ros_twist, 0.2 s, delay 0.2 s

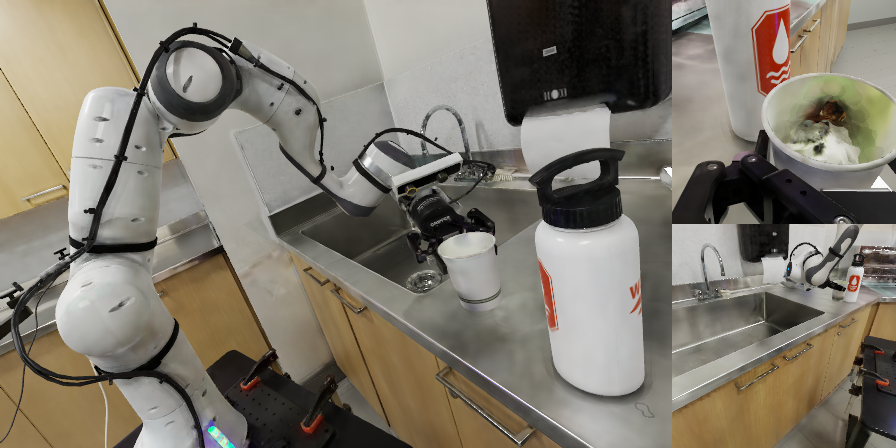R 389 -370 113, -65 -69 -30, -72 69 -3, 83. Camera -67 -581 400, 65 69 -31, 61 -72 -32

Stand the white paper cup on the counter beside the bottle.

twist: {linear: {x: 0.000, y: 0.000, z: 0.002}, angular: {x: -0.01, y: 0.02, z: -0.01}}
gripper: {position: 0.082}
